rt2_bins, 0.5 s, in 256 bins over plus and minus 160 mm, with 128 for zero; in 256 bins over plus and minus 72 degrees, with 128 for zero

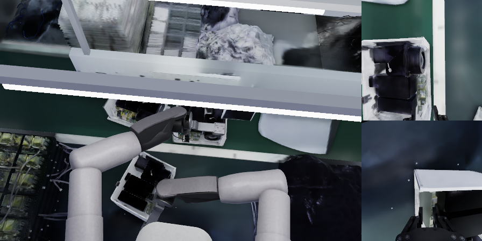R 275 109 71, 8 21 -97, 33 92 22, 19. L 556 4 139, 27 -12 -95, -96 -1 -27, 37. Camera 44 12 1291, 44 2 -90, 9 -100 2

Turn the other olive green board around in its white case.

0 128 128 130 128 128 128 188 128 128 128 128 128 128 121
